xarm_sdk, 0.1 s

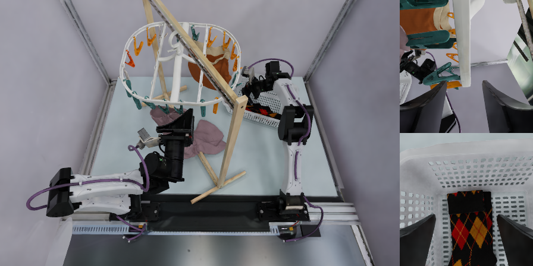R 555 -184 99, 31 74 -60, 91 -40 -2, 85. L 210 65 406, 98 -4 18, -18 2 98, 50. Camera -185 19 967, 51 2 -86, 1 -100 -2
right.set_servo_cartesian([554.8, -183.8, 99.5, -178.1, -53.4, 64.7])
right.set_gripper_position(850)
left.set_servo_cartesian([210.4, 65.3, 406.2, 79.6, 0.8, 87.5])
left.set_gripper_position(497)

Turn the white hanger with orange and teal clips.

right.set_servo_cartesian([552.9, -184.2, 99.7, -177.6, -53.3, 64.1])
left.set_servo_cartesian([210.5, 63.2, 404.3, 79.6, 0.0, 87.0])
left.set_gripper_position(462)
